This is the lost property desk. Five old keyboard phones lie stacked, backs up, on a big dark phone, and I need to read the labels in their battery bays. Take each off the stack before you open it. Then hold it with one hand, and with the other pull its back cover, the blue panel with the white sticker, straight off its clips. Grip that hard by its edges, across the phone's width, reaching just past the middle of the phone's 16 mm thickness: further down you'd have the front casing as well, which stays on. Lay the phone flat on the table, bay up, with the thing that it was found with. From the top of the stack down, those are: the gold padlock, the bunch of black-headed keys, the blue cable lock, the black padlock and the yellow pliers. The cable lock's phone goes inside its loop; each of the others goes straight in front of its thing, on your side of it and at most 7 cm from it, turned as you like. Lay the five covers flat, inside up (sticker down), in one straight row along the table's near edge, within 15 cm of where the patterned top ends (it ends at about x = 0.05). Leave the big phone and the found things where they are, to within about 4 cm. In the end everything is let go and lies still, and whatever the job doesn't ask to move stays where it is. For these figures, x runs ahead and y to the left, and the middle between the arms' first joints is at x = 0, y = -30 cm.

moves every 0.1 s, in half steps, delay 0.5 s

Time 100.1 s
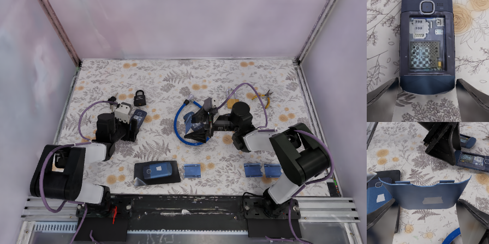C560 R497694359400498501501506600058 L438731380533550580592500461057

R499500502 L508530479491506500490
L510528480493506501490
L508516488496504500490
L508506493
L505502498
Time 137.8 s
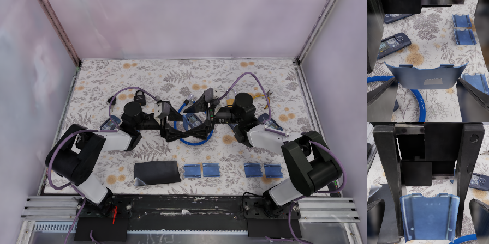C560 R496682359400497499499506600085 L501695360600497498498501400058

hold
R500498500502500501460
R500498500502500501460
R500498500502500501460
R500498500502498501460
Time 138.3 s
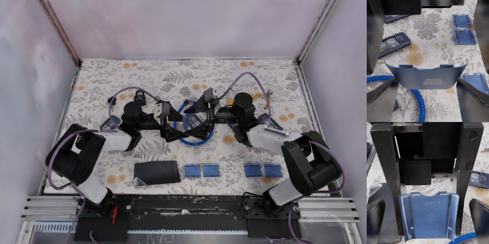C560 R496683360400498500500507600085 L501695360600497498498501400058

R500498500502498501460
R500498500502498501460
L497502501500500500528
L496500500500500500528
R504498500 L478500500500500500526
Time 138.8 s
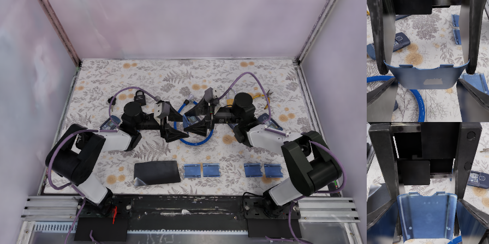C560 R496682360400498500500507600058 L501695359600497497497501400058

R507500499 L462502499
R524514492497504496490 L445500501
R538526483493508492490 L436498499
R560556461487518473490 L451490495
R578584439481526457490 L467486490505502498500
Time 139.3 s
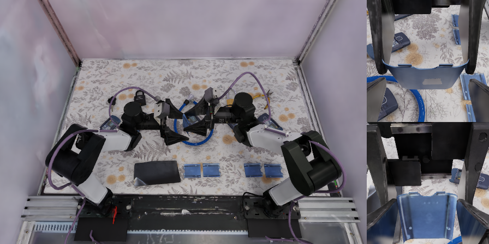C560 R496682360400497500500506600058 L501695359600497497497501400083

R587608425481528436490 L484488487504504497500
R597636424478528419490 L489492490
R604668423472522401490 L490494493
R611684415470514386490 L489496495
R617674407476498376490 L490496497
